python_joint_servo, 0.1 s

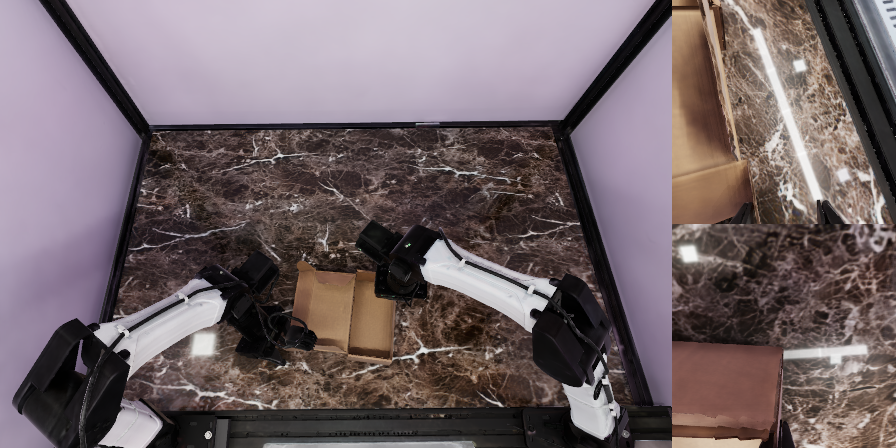R joints 54 129 103 -64 0 58, 274 -69 41, -1 0 -100, -13 -99 1, 2. L joints -36 97 53 -49 37 70, 149 168 58, -40 -46 -80, -91 32 27, 32. Camera 40 58 908, 42 0 -91, -1 -100 -1
right.servo_j([0.946, 2.246, 1.790, -1.124, 0.001, 1.005])
right.gripper.move(0.002)
left.servo_j([-0.623, 1.696, 0.921, -0.857, 0.639, 1.221])
left.gripper.move(0.032)

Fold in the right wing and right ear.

right.gripper.move(0.000)
left.servo_j([-0.675, 1.543, 0.776, -0.630, 0.547, 1.031])
left.gripper.move(0.033)
